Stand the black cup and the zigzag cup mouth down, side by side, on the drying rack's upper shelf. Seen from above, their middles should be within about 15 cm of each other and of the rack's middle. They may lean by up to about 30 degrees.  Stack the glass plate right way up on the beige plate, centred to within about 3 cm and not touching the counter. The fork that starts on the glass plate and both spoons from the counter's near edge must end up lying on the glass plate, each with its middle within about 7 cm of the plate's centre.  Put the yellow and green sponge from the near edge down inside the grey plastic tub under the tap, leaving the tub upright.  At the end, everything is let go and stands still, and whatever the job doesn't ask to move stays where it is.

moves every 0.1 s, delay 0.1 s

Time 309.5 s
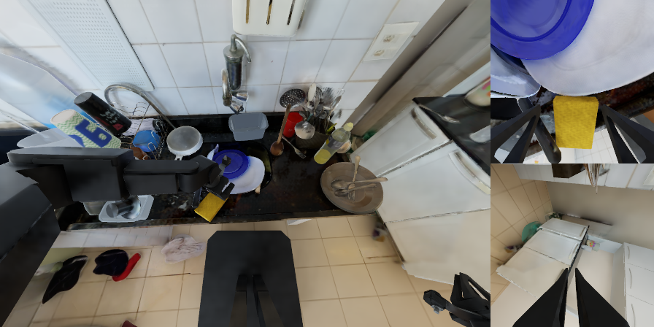C560 R646618231545535582500408540011e644534201 L473635296505600494586493450096e403557286

L502513491
L502510490
L502507491
L502506490
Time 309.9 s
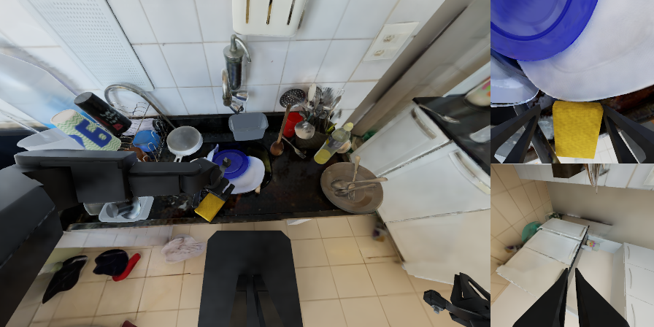C560 R646618231545535582500408540011e644534201 L472638296504600494587494450096e404559285

L502505490
L503505490
L503505490
L502503493
L500501498
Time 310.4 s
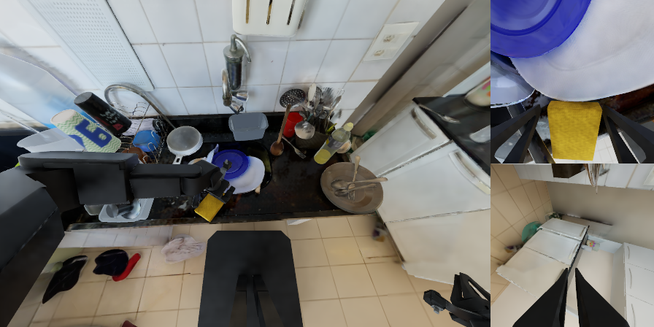C560 R646618231545535582500408540011e644534201 L473639294504600493586493450096e404560285

hold
hold
L500500499500500500495
L500500499500500500495
L500499500500500500492
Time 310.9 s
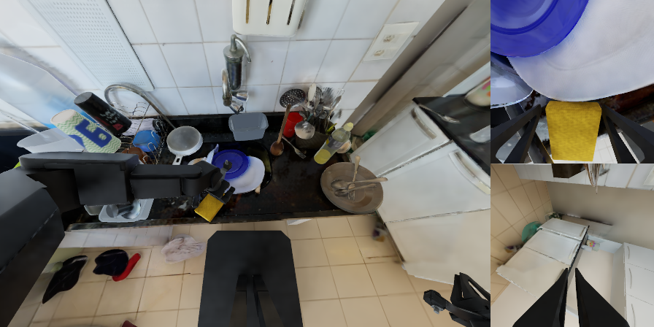C560 R646618231545535582500408540011e644534201 L473639294504600493586492450092e404560285

L500499500500500500492
L500499500500500500492
L500499500500500500492
L500499500500500500492
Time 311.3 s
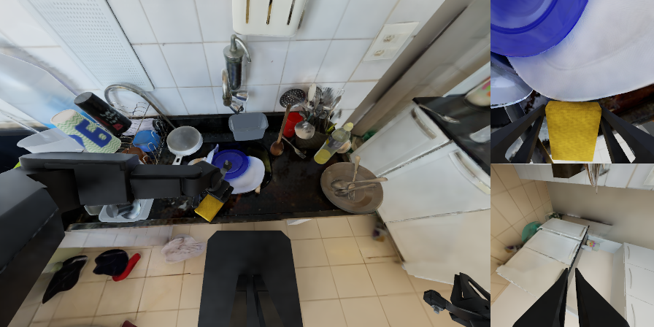C560 R646618231545535582500408540011e644534201 L473640294504600493586492450080e404560285

L500499500500500500492
L500499500500500500492
L500499500500500500492
L500499500500500500492
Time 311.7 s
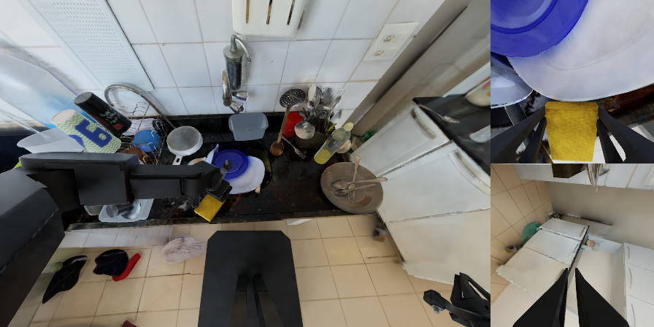C560 R646618231545535582500408540011e644534201 L473640294504600493586492450067e404560285

L500499500500500500492
L500499500500500500495
L500499500500500500495
L503496502500500500506
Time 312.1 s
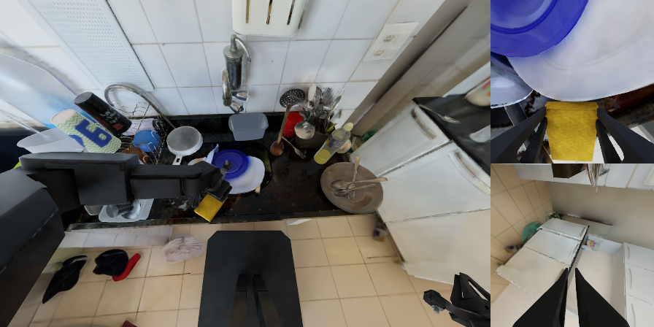C560 R646618231545535582500408540011e644534201 L473640294504600493586492450066e404560285

L506493503
L514483509
L520474514
L526460524513496495500
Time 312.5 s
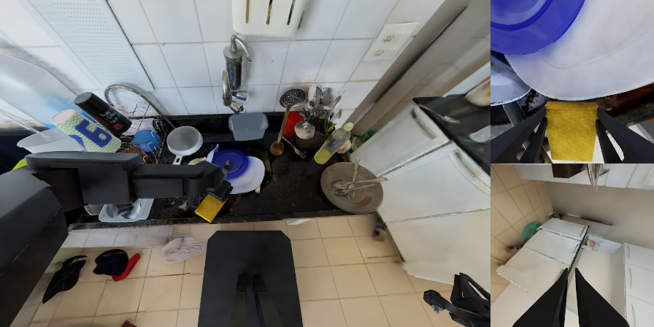C560 R646618231545535582500408540011e644534201 L475638293502599490587493451066e406560286

L528451529524491492500
L530449526525492491500
L534450527524493491500
L536454536526494493500
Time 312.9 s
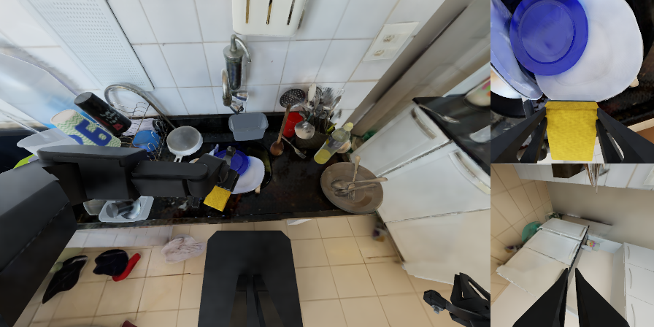C560 R646618231545535582500408540011e644534201 L483624304507598521593501463066e411560290

L535460540526496495500
L534467544526496496500e535503516
L532471549526494497500e535508511
L526482544521492498500
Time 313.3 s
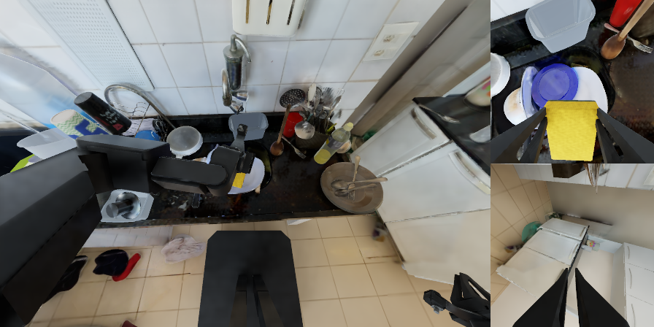C560 R646618231545535582500408540011e644534201 L497607321512580559596506472066e424561297

L525483542521492497500
L519486535516493498500
L514490528512494498500
L509492520509496499500e511515493
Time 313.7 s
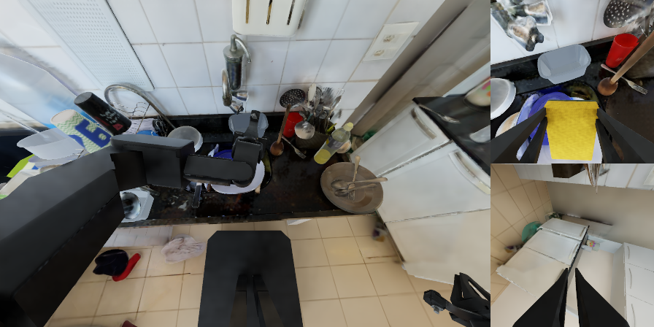C560 R646618231545535582500408540011e644534201 L507600337509560579598509482066e436564299

L505497512505497499500e506516490
L500504504500497499500
L499501502
L501497503
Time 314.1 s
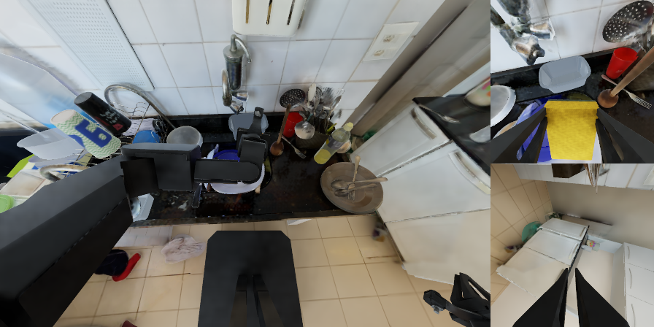C560 R646618231545535582500408540011e644534201 L508599340507554584599509486066e438568297

L501497503
L501496502
L500496502
L501496502
L500496502
L500498501
L500498501
hold
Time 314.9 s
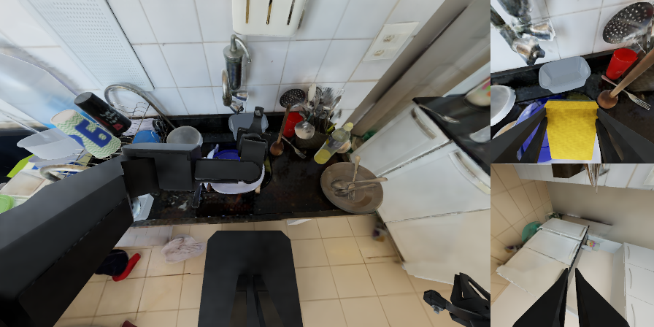C560 R646618231545535582500408540011e644534201 L509599341507554584599509486066e439568297

hold
L501497507
L502495514502500500500
L504489530505498499500e503509494
L506486541506498498500e507512493
L504490545506496496500
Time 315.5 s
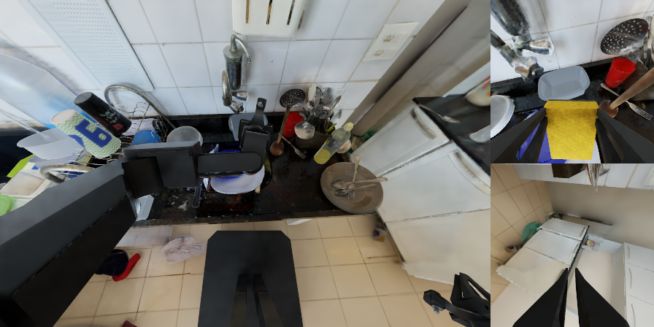C560 R646618231545535582500408540011e644534201 L511594350509549587599509485066e440569297

L502494545506496498500
L503495543506496498500
L505496541506496498500
L505499536508496503500
